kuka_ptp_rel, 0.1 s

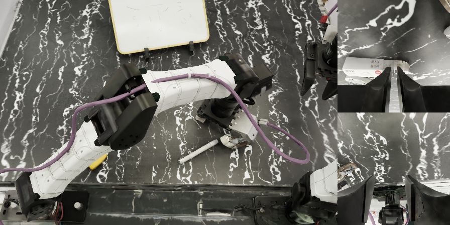R joints -11 95 80 -71 -1 0, 271 -355 132, 7 0 -100, -18 -98 -1, 49. L joints -63 144 126 -72 -5 57, 258 -90 16, 9 4 -99, -86 50 -6, 8. Camera -108 7 707, 47 0 -88, 2 -100 1

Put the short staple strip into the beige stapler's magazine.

R: GRIP(49.9)
L: PTP_REL {A1 0.09, A2 -0.12, A3 -0.29, A4 0.19, A5 -0.01, A6 0.08}
L: GRIP(7.5)
